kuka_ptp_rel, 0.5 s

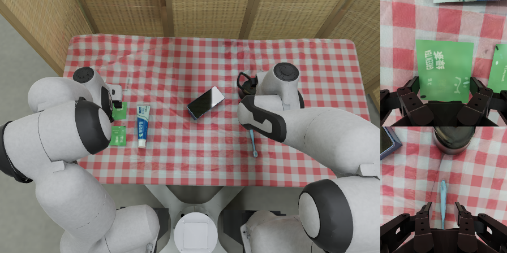R joints 10 -1 -5 -149 0 147 -47, 434 -212 129, 0 0 -100, 12 -99 0, 36. L joints 18 24 -1 -136 1 161 55, 475 399 9, 0 0 -100, -99 -11 0, 77. Camera 69 42 1092, 30 1 -95, 3 -100 0

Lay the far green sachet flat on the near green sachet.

R: PTP_REL {A1 0.00, A2 -0.15, A3 0.00, A4 -0.07, A5 -0.03, A6 -0.08, A7 0.08}
R: GRIP(35.7)
L: PTP_REL {A1 0.12, A2 -3.00, A3 -0.09, A4 -1.57, A5 -0.08, A6 -1.19, A7 0.16}
L: GRIP(36.0)
